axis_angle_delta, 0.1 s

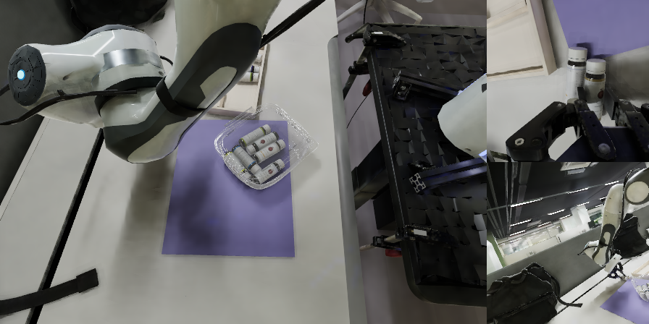R 671 -20 24, -16 -45 -88, 29 83 -47, 29. Camera 452 351 566, 3 -45 -89, -100 -7 0

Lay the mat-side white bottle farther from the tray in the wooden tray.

position: -0.2 0.0 -0.4; rotation: 0.65 0.41 0.64 0.8; gripper: 0.0
